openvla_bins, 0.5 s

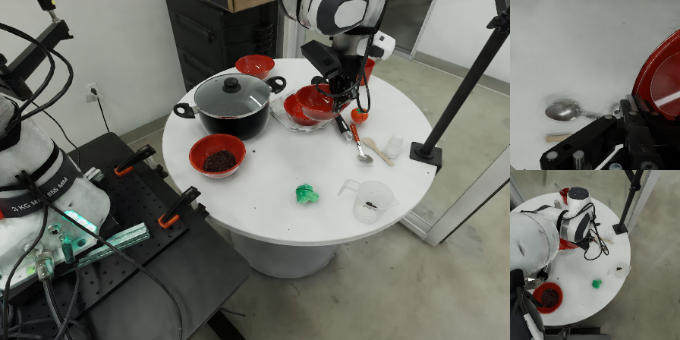R 226 -170 733, 2 67 75, -27 -71 65, 3. Camera 594, -4 -65 -75

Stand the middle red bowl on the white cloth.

126 180 106 128 128 128 1
